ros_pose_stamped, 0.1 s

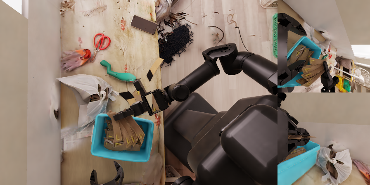R 364 257 251, 38 89 -26, 1 -28 -96, 5. L 256 440 293, 74 -30 -59, -38 -93 0, 94. Camera 338 124 1190, 3 -3 -100, -72 -70 0
right_pose: {position: {x: 0.3640, y: 0.2574, z: 0.2510}, orientation: {x: -0.785, y: 0.112, z: -0.159, w: 0.588}}
right_gripper: {position: 0.0053}
left_pose: {position: {x: 0.2560, y: 0.4397, z: 0.2928}, orientation: {x: 0.876, y: -0.172, z: 0.442, w: 0.087}}
left_gripper: {position: 0.0944}

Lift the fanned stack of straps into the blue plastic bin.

right_pose: {position: {x: 0.3465, y: 0.2819, z: 0.2402}, orientation: {x: -0.799, y: 0.069, z: -0.173, w: 0.571}}
right_gripper: {position: 0.0000}
